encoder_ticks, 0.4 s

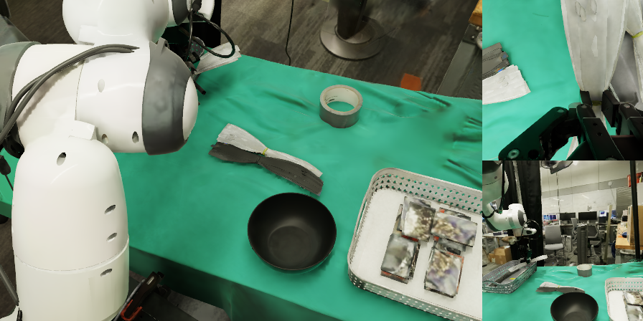R joints 23 31 9 -95 -9 126 53, 588 342 122, 2 -6 -100, 29 96 -5, 13. Camera 10 -227 961, 45 32 -83, 58 -82 0
2314,2404,2152,969,1941,3476,2649,13

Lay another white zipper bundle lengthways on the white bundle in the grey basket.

2358,2556,2208,1113,1884,3465,2421,3
